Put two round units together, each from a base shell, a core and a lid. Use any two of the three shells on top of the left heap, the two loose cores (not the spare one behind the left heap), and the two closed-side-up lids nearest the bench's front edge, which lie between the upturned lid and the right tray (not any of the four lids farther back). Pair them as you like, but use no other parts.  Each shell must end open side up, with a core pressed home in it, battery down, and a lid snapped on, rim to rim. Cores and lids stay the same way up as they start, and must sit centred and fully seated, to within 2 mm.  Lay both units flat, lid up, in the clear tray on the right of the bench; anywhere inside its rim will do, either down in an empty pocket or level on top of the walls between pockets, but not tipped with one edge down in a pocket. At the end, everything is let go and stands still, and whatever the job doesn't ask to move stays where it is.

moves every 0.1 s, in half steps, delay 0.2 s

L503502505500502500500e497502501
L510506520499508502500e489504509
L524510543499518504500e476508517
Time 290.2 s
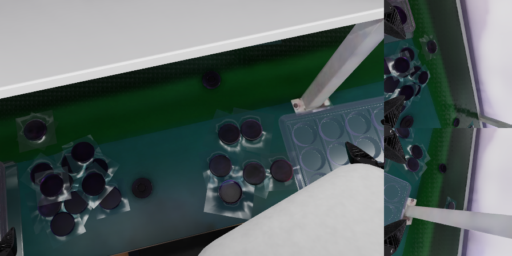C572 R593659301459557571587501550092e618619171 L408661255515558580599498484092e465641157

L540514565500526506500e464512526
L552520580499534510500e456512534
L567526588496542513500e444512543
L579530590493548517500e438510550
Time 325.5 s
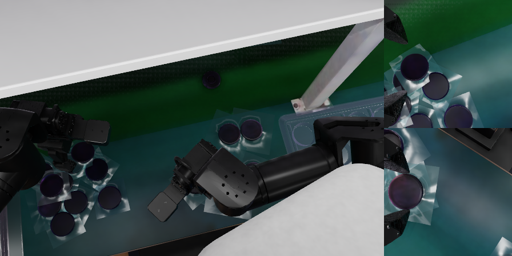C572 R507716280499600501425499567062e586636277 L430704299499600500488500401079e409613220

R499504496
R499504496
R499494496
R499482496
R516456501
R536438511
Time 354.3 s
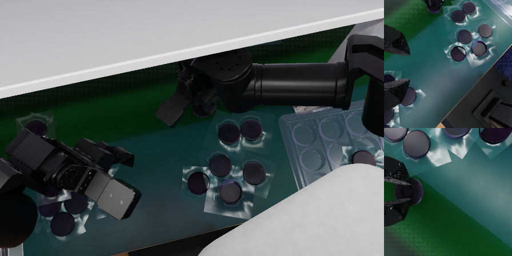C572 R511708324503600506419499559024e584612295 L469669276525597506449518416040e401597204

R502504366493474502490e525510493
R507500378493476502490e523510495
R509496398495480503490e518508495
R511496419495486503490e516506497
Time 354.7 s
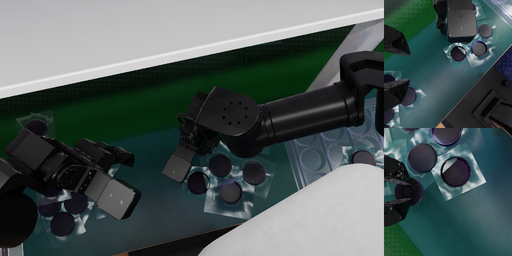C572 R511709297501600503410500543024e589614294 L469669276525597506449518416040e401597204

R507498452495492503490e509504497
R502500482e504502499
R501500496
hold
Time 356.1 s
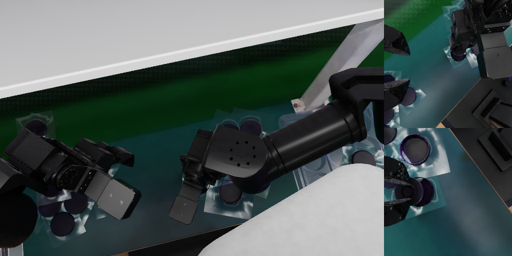C572 R510710281500600500407500537024e588618292 L469669276525597506449518416040e401597204

R495512490
R497510497
R498510499
R498512499
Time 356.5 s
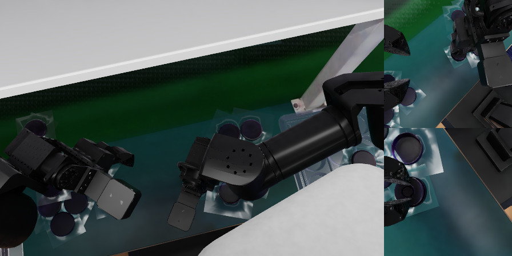C572 R509713279499600499407500537024e587619291 L469669276525597506449518416040e401597204

R498512499
R498510499
R498510499
R498510499
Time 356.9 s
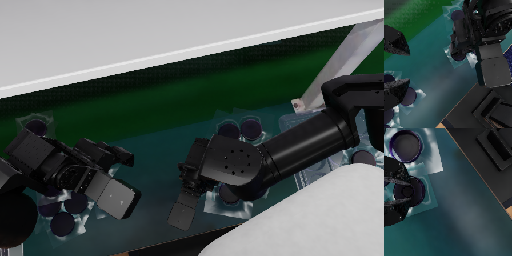C572 R509714279500600499407500537024e587620291 L469669276525597506449518416040e401597204

R498508499
R498508499
R498508499
R498508499
R498508499
R498508499
R498508499
R498508499
R498508499
R498508499
R498508499
R498508499502500501521
R498508499502500501521
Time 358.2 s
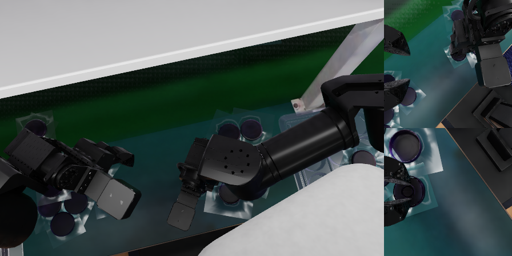C572 R509714279500600499407500537024e586620291 L469669276525597506449518416040e401597204

R500508500502500501517
R505506497499500497508
R506494495
R505484497
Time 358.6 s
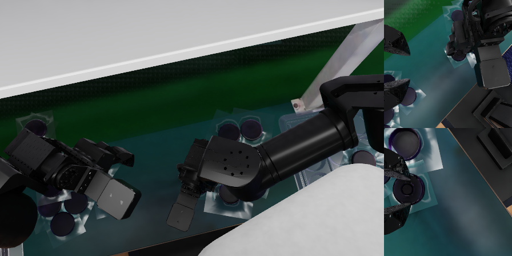C572 R508715279499600500407499536042e586620291 L469669276525597506449518416040e401597204

R503454499500500500536
R498428506502502501536
R494448506501500503527
R492480506501500503510
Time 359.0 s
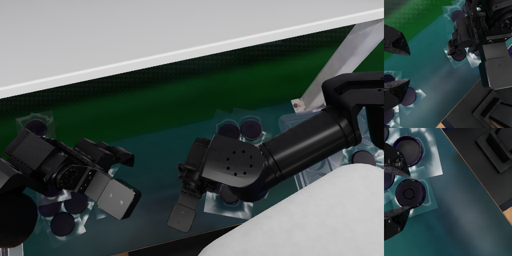C572 R510707278501600499407501537069e587618292 L469669276525597506449518416040e401597204

R499496504
R497496503
R497496501
R497496501
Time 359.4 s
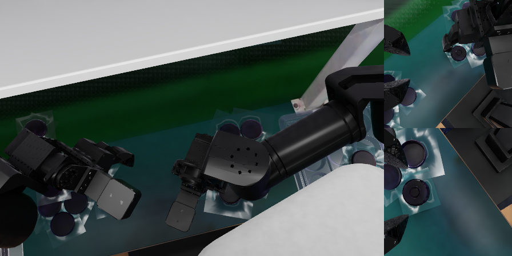C572 R510705279500600500407500537079e590616293 L469669276525597506449518416040e401597204

R497498501
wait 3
R517504507500502500500e516498501
R560512521500510500500e557494499
R616522532500522500500e607488492
R654524530499528497500e637480478
R658518516499528497500e639476466
R635510503498526499500e617474461
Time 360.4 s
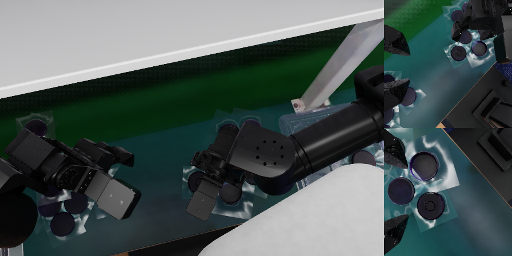C572 R529708285499600501413499549079e604614291 L469669276525597506449518416040e401597204

R588504494498518499500e575482469
R538502493498508499500e530494486
R508502494
R504502495
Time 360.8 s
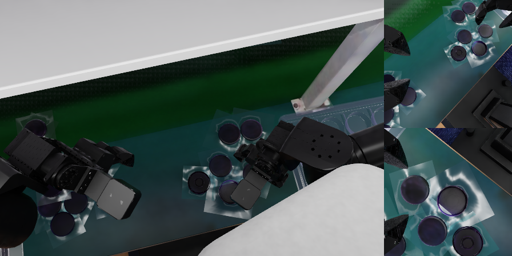C572 R547709286499600501420499560079e622610286 L469669276525597506449518416040e401597204

R503502497
R503502497
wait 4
R501510498
R498518499
R499528497
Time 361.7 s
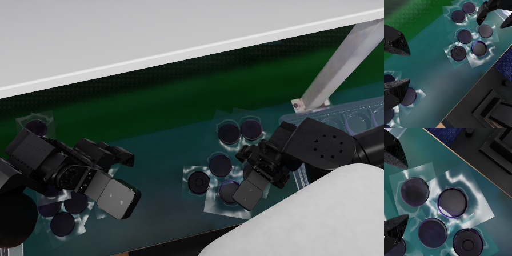C572 R548710285499600500420499560079e622610286 L469669276525597506449518416040e401597204

R497534497
R499534497
R498530499
R500522500
